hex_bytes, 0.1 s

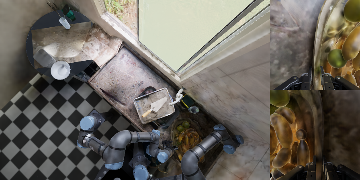R 687 1358 -309, -52 84 -16, 81 55 22, 18. L 387 1359 -390, 56 83 3, 80 -54 26, 22. Camera 1382, 0 99 13, 100 0 0

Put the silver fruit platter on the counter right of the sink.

8017FC7D480F800801A737FF8067D1800800800A74
